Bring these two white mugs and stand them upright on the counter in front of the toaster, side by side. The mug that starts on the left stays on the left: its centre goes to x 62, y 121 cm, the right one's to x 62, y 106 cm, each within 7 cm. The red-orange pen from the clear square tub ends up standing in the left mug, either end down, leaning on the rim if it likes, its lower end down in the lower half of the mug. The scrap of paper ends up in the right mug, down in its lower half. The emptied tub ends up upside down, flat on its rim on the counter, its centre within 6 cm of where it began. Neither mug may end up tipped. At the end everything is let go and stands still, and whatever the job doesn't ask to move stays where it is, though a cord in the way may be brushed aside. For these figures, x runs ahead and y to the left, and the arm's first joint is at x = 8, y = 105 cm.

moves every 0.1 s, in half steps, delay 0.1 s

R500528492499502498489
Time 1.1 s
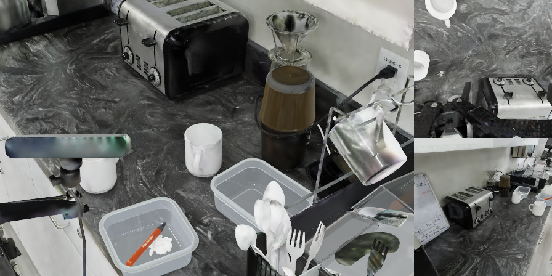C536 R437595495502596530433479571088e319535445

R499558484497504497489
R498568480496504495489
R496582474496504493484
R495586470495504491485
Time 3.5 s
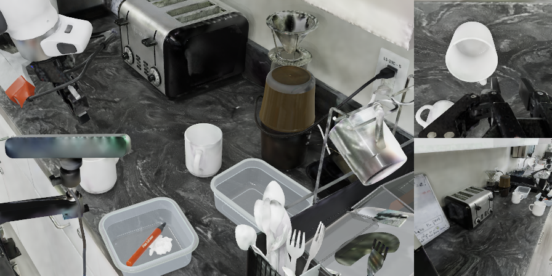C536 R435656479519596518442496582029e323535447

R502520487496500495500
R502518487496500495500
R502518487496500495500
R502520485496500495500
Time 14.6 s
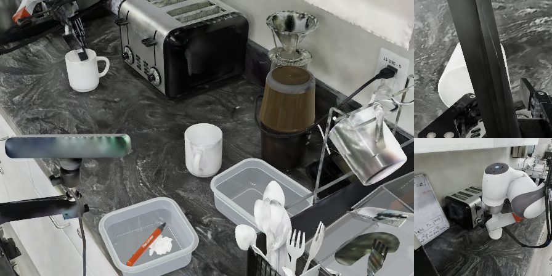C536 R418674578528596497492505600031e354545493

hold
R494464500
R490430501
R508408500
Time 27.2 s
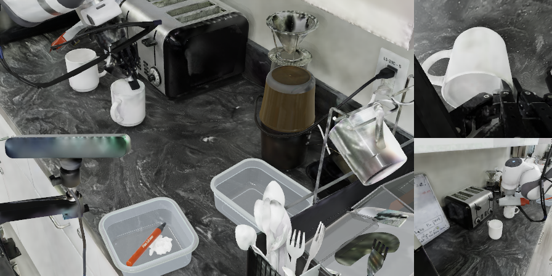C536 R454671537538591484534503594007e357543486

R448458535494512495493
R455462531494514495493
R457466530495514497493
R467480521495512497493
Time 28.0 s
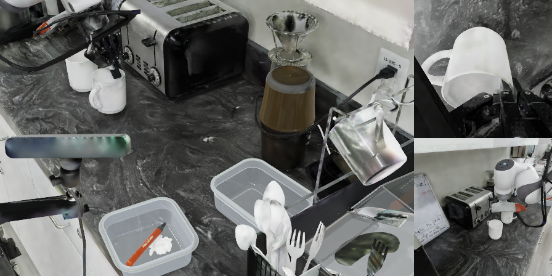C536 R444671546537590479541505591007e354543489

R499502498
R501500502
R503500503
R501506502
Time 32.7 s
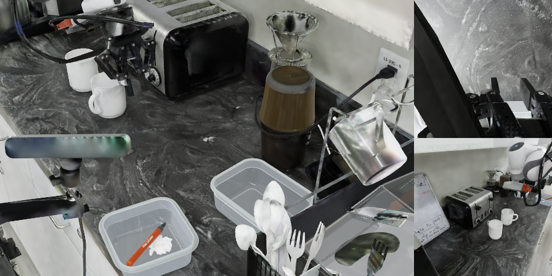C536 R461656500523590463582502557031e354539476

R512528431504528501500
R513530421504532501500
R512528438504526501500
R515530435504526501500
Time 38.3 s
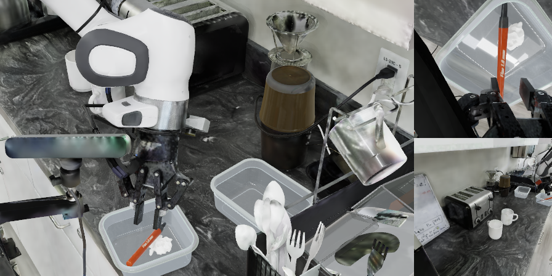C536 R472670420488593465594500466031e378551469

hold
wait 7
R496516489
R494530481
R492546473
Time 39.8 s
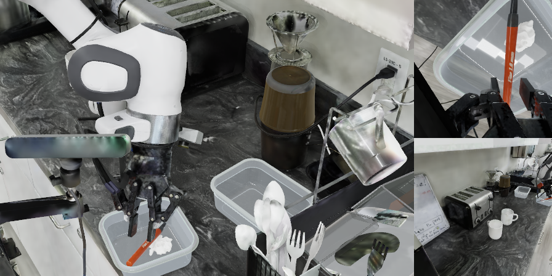C536 R469677417488593465594500467031e380552469

R503544474
R505532484
R507522489
R508516491
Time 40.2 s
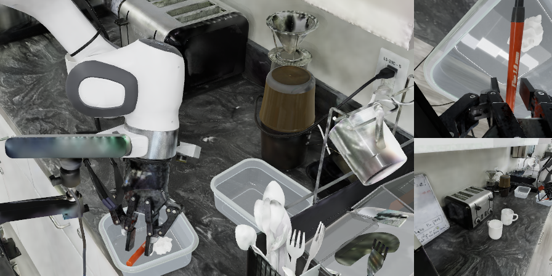C536 R468681415488593465594500467031e382554469

R508514493
R508512491499500502469
R508510493498500501469
R509506495498500501470
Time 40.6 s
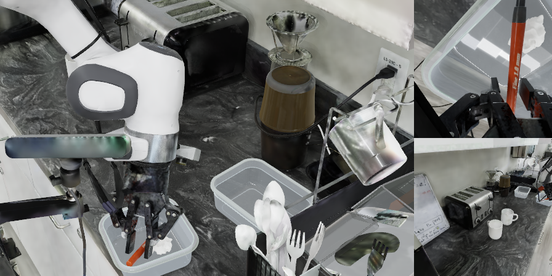C536 R468682414488593465594500467015e382554469

R508504498500500500484
R504502499500500500488
R500502500501500502488
R500502500501500502488
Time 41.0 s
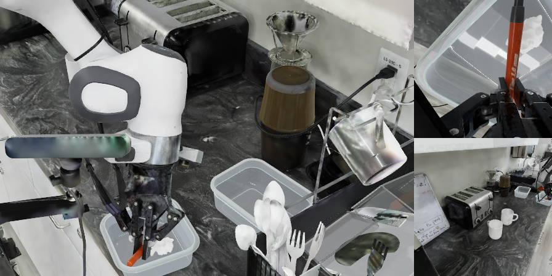C536 R469682414488593465594500467012e383555469

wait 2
R496502501
R496502501
R497474503495500504490
R497444503491500505490
R498406507477500507490
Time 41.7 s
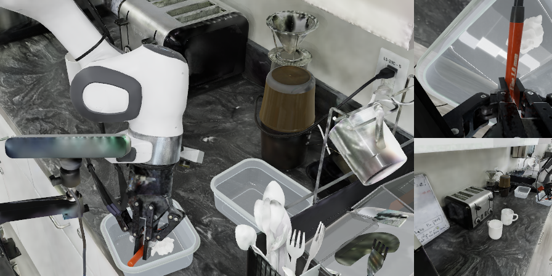C536 R469682414487593465594501467012e383555470

R500372508464500511490
R495344525452494508490
R490332541449488505490
R480340563457476496490
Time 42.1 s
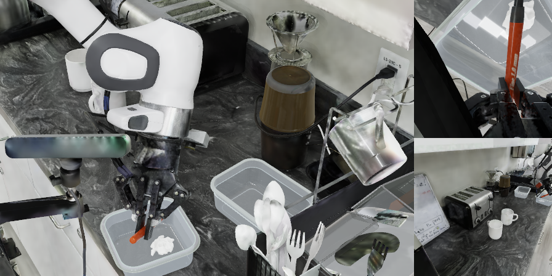C536 R471666416482583448596502471012e379553474

R468352579466466492490
R455372591476458489490
R441388600483454486490
R434416600490458486490
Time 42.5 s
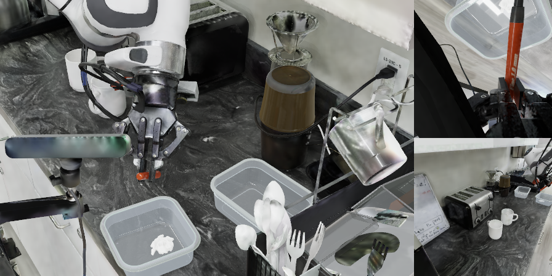C536 R471646430496572430600497491012e367546477

R433438596494462487490
R438454590496466489490
R452468563497474490490
R459476563496476489490
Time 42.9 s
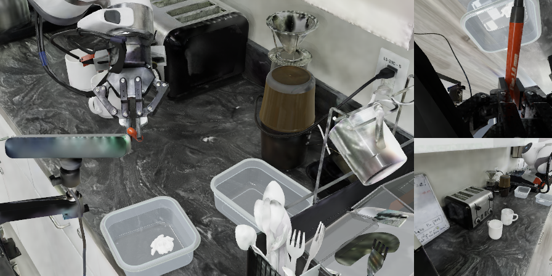C536 R465639444510569428599495509012e355539471

R462480568496476489490
R460482581494474487490
R464484567496480489490
R463482570496478487490
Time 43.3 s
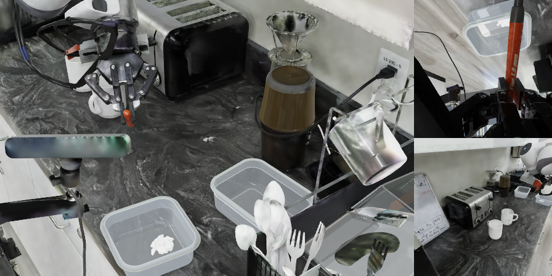C536 R462639455519566428598494520012e350537469

R464482572496476487490
R462482581494474487490
R466482565496480489490
R464482567496478487490
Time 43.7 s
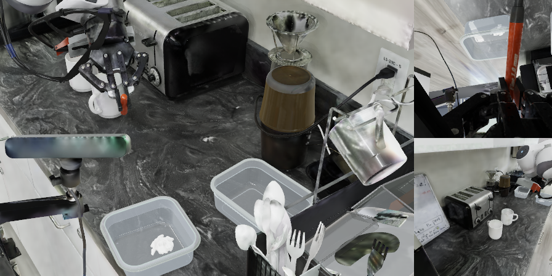C536 R459639467527564428595494530012e348536469

R467480569496476487490
R465480578495474485490
R469480562498480486490
R468480566498478486490
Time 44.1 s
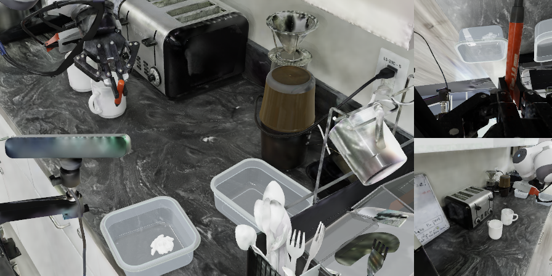C536 R456639479536561429591493540012e346536470

R469478568496476487490
R467478577496474487490
R471478561498478486490
R472478565498478486490
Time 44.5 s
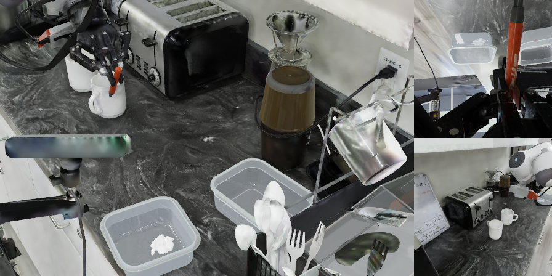C536 R453639490544558432586494550012e345536472

R472478567495476485490
R472478578495474485490
R475480562495478485490
R476482566495478485490
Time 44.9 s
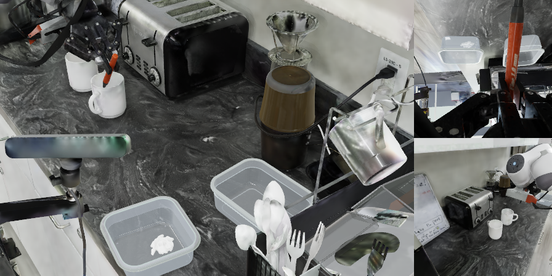C536 R449639502552556435580494559012e343536474

R479482569495476485490
R479484580493474485490
R485486565495478485490
R484486570493478485490
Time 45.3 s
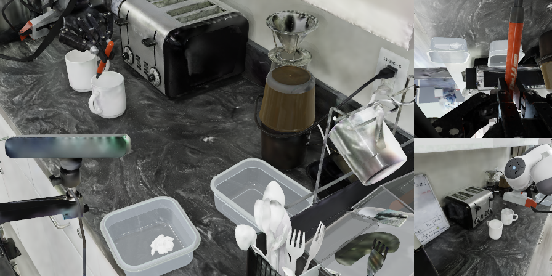C536 R445638513560553440573494568012e342536476

R486486576493478483490
R485484586493476483490
R491482574495480483490
R492482578495478483490
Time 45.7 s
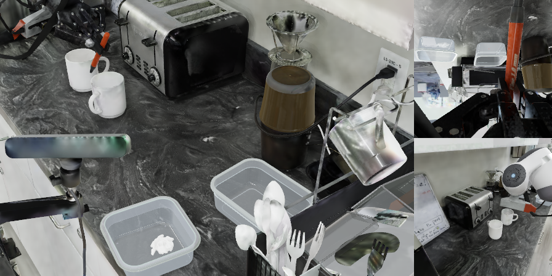C536 R442639522566551444567496574012e342537479

R494480581495476483490
R491480593495474483490
R492480578495480485490
R491480580495478485490
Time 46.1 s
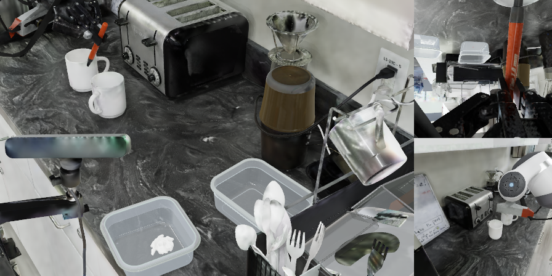C536 R439639535573547450558497582012e341538484

R491480586493476485490
R489478593493474485490
R492478578493478485490
R493478573494478487490
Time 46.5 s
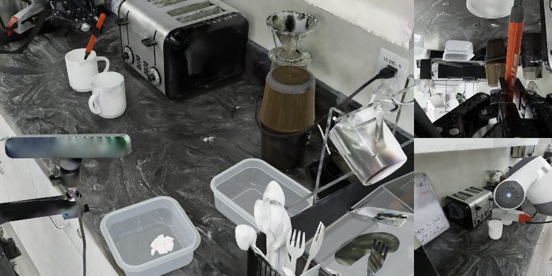C536 R436639546579544456549498587012e340539488

R497478566494480487490
R499476563494480487490
R497476557495482489490
R498476549496484489490
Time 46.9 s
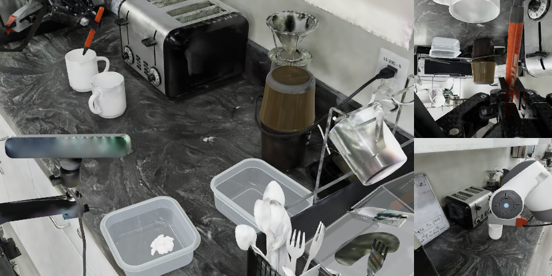C536 R434640554582541461543500590012e340541492

R500474542496486489490
R502474535497486490490
R502474533497488490490
R501474531499488490490
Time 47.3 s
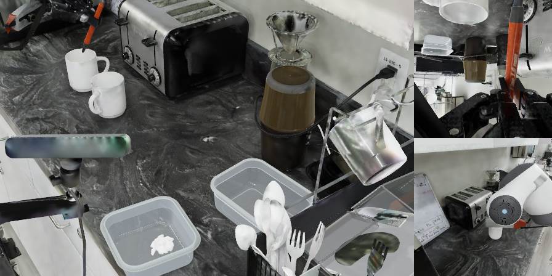C536 R434640558584540463540501592012e340542494

R501474531499488490490
R500474534499488490490
R502476527499490490490
R503476522499490490490
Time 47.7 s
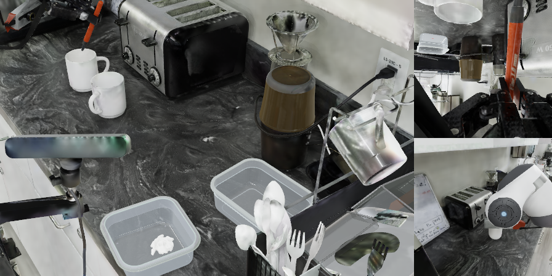C536 R433639561585539465538502593012e340542495

R505476517499492490490
R506474513499492490490
R506474513501492491490
R504474511501494491490
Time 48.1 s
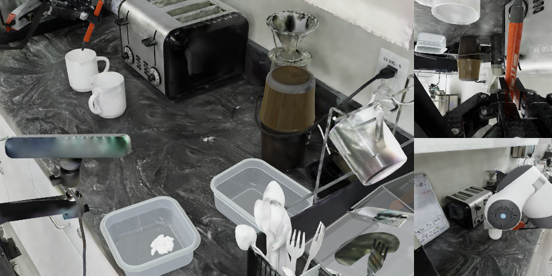C536 R433639562586538466536502593012e340542495

R502478508502496493490
R499482504503498495490
R500488500
R499492496
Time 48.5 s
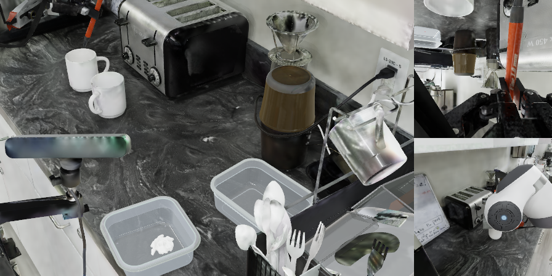C536 R434637564588536468534502594012e339542495

R500496494
R498496494
R498498494
R496498495
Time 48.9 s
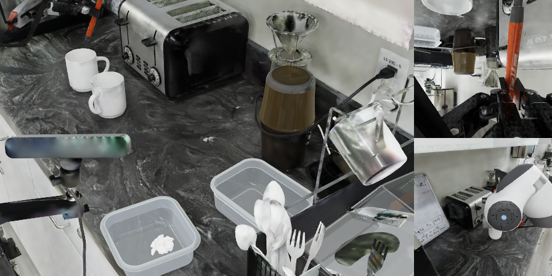C536 R434636564588535468535500594012e339542495

R496500495
R496502495
R496504495
R497504497
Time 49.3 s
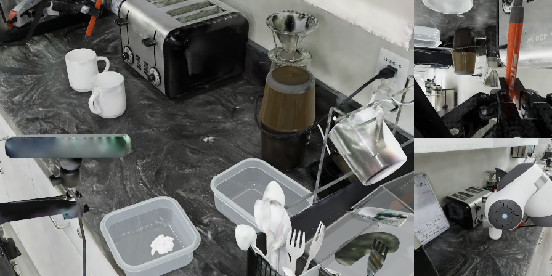C536 R434636563588536468535500594012e339542495

hold
hold
hold
hold
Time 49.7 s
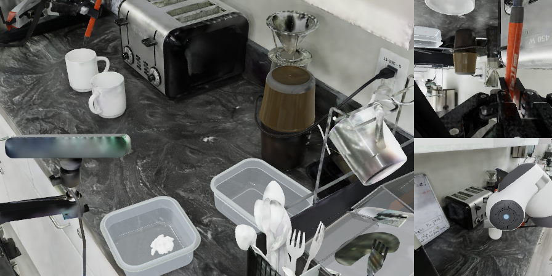C536 R433637563588536468535500594012e339542495

hold
R495530506
R492560507
R492560507
R490578509
R492584515
R493582517
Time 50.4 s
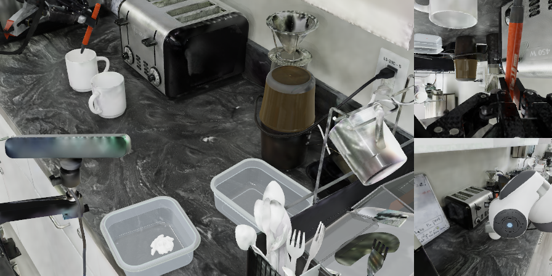C536 R431644562587537468534499594012e339543497

R493578519
R495568518
R498558520
R500550521
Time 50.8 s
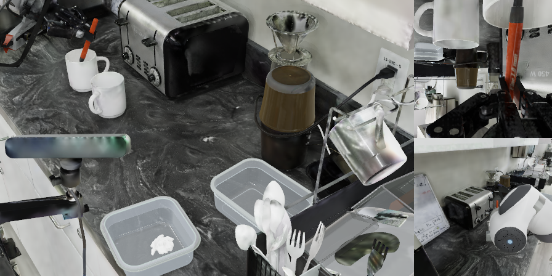C536 R428653562587537468534500594012e340546502

R502542520
R504538520
R504538520
R504538520
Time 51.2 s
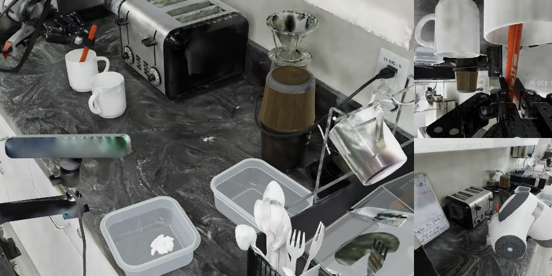C536 R427657562588537468534500594012e340547504

R504538520
R504536520
R506530519
R508526519
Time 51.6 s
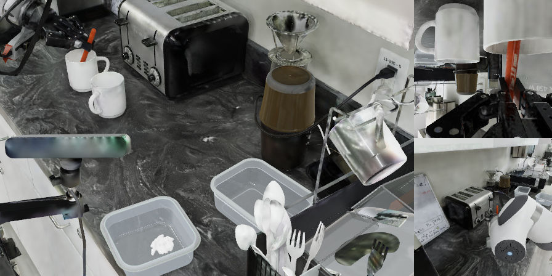C536 R427659563588537469534500594012e340548505

R508522519
R507520517
R507520517
R507520515
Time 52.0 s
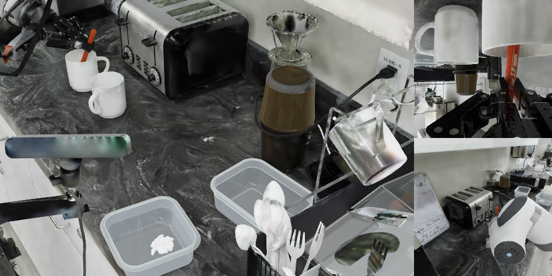C536 R427659563588536469534500594012e340549507

R506518513
R505516509
R504508505
hold
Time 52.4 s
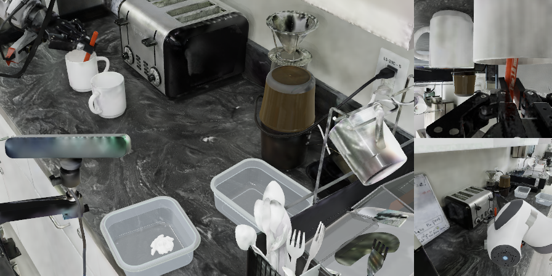C536 R427662565588536468534500594012e340551509

R501496496
R500492494
R500494492
R500494492
R498494492
R498494492
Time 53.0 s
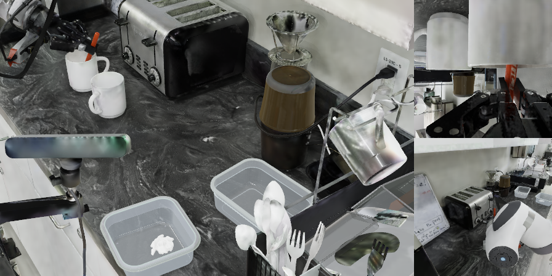C536 R428662566588535468534500594012e341552510

R496494493
R496494495
R494496495
R494496495
R494498495
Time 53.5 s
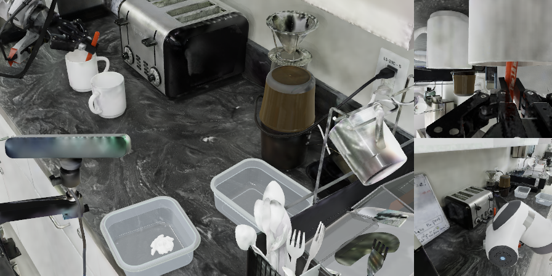C536 R428662566588535468534499594012e341551510

R496500493
R498500494
R498502494
hold
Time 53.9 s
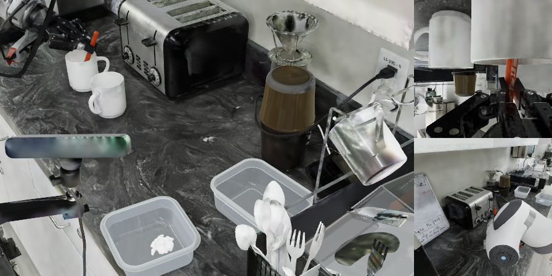C536 R428661565588536468535500594012e340551509

hold
hold
hold
hold
R501500502500498500524
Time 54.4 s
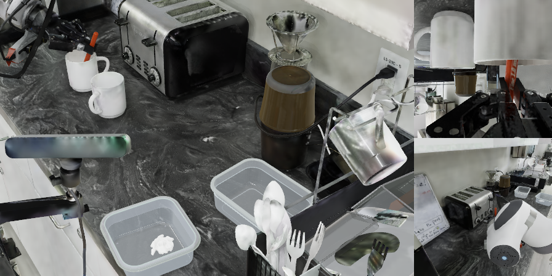C536 R427662565588536468535500594012e340551509

R501500502500498500524
R501500502500498500524
R501500502500498500515
hold
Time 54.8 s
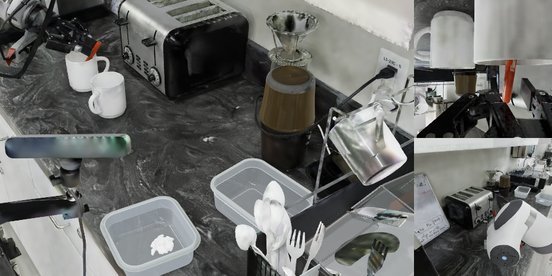C536 R427662565588536468535500594036e340551509

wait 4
R501500504
R503500503
R503500503
R478480511
R454462520
R449448499504510501500
